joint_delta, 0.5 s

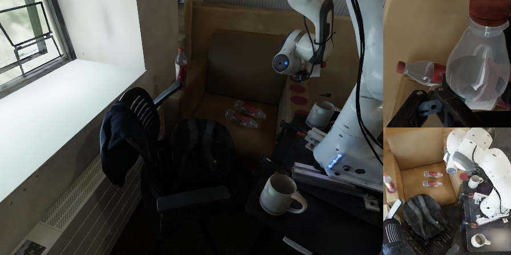R joints -4 38 -44 -135 -114 140 61, 238 -527 99, -19 -92 -34, -34 38 -86, 62. Camera 119 683 588, 43 -63 -65, -82 -57 1

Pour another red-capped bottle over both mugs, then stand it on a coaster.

R521716370682257731186460
